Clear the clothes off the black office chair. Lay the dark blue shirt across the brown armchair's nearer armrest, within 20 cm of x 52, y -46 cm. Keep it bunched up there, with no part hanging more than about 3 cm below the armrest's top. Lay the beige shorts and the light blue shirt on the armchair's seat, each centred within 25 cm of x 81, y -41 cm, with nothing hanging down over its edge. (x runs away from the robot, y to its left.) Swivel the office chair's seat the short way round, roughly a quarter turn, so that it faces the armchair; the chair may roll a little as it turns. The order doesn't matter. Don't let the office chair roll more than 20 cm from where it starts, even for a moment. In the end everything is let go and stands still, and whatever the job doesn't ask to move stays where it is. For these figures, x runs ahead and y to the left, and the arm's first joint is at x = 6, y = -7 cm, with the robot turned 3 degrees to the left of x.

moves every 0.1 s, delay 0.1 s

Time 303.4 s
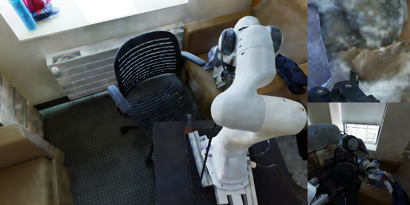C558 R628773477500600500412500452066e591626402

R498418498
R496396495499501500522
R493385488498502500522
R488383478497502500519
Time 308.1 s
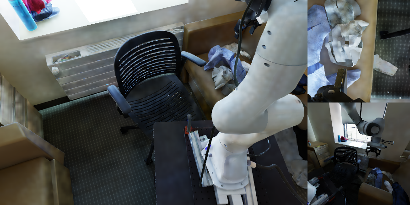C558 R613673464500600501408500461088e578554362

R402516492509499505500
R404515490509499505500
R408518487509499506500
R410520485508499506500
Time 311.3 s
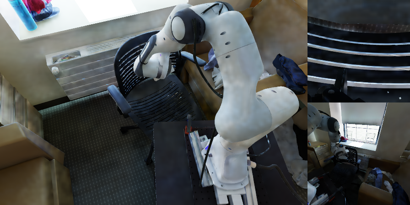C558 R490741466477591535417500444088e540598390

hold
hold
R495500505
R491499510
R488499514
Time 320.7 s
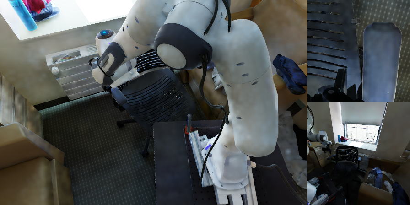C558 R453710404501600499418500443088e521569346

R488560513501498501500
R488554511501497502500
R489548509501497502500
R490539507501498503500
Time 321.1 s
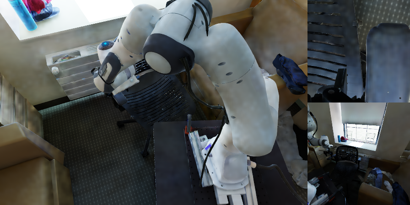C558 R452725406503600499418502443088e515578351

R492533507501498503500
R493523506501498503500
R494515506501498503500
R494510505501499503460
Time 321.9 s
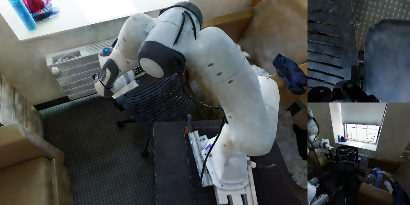C558 R451733407502600499419501442060e511585353

R498506502501499501460
R498506502501499501460
R498506502501499501460
R498506502
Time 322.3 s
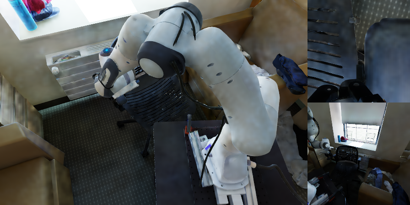C558 R450733407501600499419500442055e511585354

R498506502
R498506501
R498506501
R499506501
R499506501
R499506501
R499506501
R499506501
R499506501
R499506501
R499506501
R500502500501498501490
R502499498501497501490
R507499493500494501490
R512499488500490501490
R522499480500485501490
R530499473500481500490
R541499467500476500490
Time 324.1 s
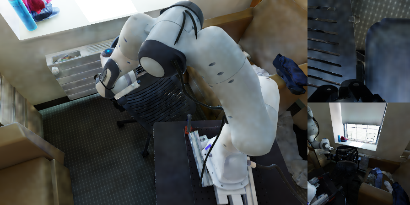C558 R452733406500600499421499438055e512583353

R550498463500473499490
R559498462500470499490
R566498462500467499490
R572498466500466499490
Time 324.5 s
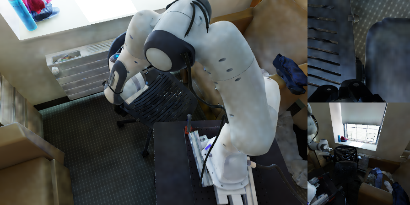C558 R462733397499600499436499423056e516577353

R576498470500465499490
R578498476501465498490
R579498482501466498490
R579497489501466499490
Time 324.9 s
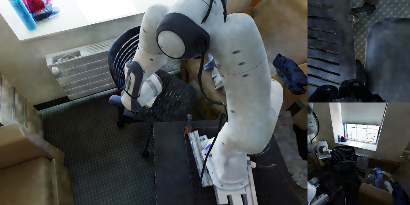C558 R480734389500600499461499408056e524571356

R578497494501467499490
R578497501501467500490
R576497506501468500490
R572497512501470500490
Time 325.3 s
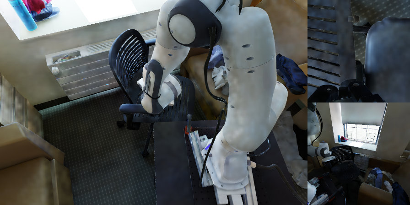C558 R501734387501600499491499400056e532567360

R567497516501471500490
R558497519501474500490
R551497520501477500490
R540497519501482500490
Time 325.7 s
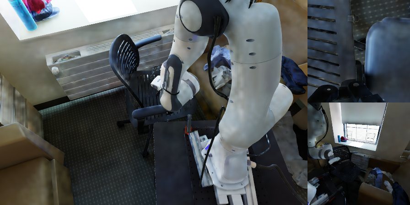C558 R519734389501600499519499402056e541566366

R533497518501485500490
R523496515501489500490
R517496513501492500490
R510496510501495501490
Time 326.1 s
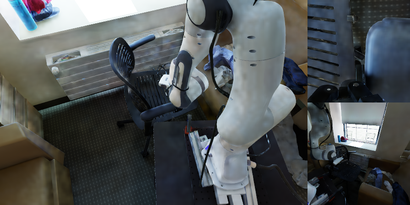C558 R528734393501600498532498405056e546565369

R506496508501497500490
R504496507
R502496506
R502496506
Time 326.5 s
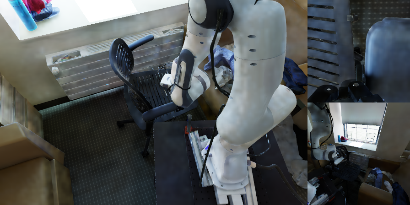C558 R529734394501600498535498406056e547565370

R502496506
R502496506
R502496506
R502496506501499500520
R502496506502499500520
R502496506502499500520
R503497505501498500514
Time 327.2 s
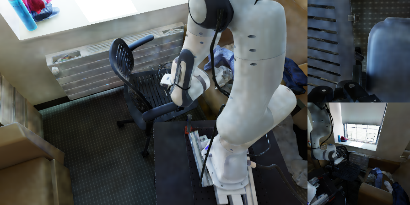C558 R529734395501600499535499406066e547565370

R503497501501498500505
R502498498
R501498497
R500498496
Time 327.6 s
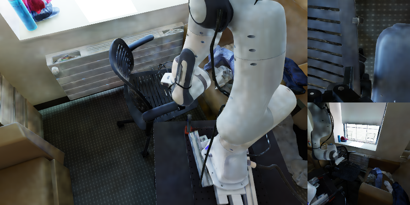C558 R530733396501600500536500407076e548565370

R500498496
R500498496
R500498498
R500498499
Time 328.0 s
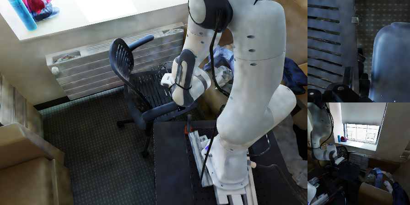C558 R530733395501600500537500407076e547565370

R500485500
R500474500
R499449502
R499428502
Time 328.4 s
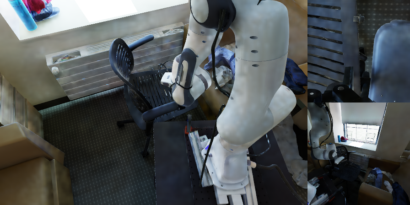C558 R529730396500600501537501407076e550562366

R498411508499507499500
R500401513499513499500
R498400517500517499500
R493402518500520499500
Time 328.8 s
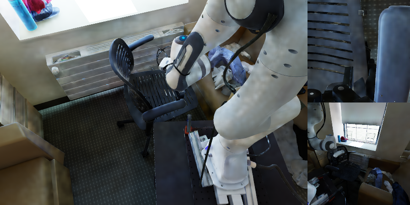C558 R526708400500600500528500404076e562549347

R488409519500521499500
R485415521499522500500
R485428520498520500500
R485439518498518500500
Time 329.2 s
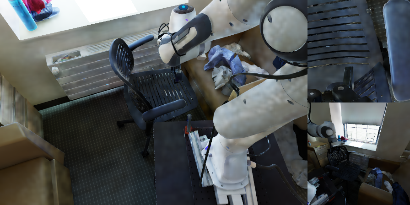C558 R524681406500600502510502400076e569544323

R487456513497515500500
R489469510497512500500
R491483505496508501500
R493491503496505501500
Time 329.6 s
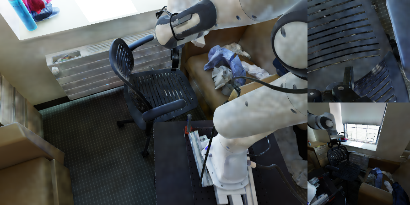C558 R521667410501600503497503400076e571544317

R494496501497504501500
R494498500497503500500
R494498500497503500500
R494498500497503500500
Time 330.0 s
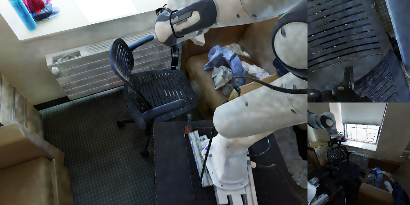C558 R521666410501600502495502400076e571544316

R494498501497502500500
R496500502
R497501502
R498503501
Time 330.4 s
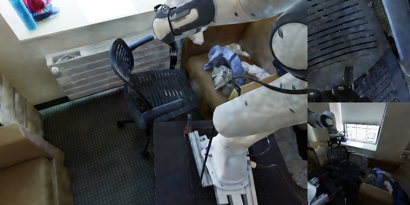C558 R520665410501600500493500400076e570544317

R499503501
hold
hold
hold
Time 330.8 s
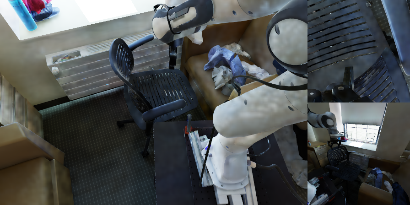C558 R520666411501600499493499400076e569544318

hold
hold
hold
hold
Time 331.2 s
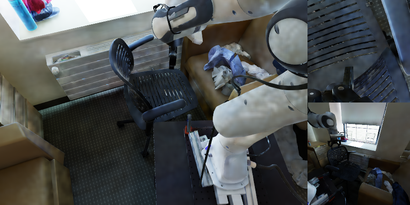C558 R520666411501600499493499400076e569544318

hold
hold
hold
hold
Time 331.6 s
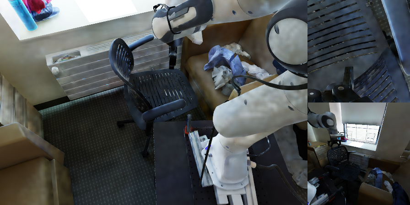C558 R520666411501600499493499400076e569544318

hold
hold
hold
hold
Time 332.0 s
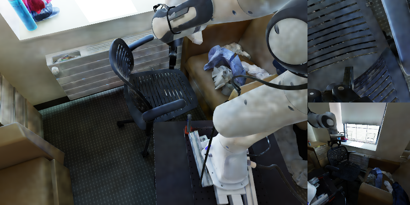C558 R520666411501600499493499400076e569544318

done
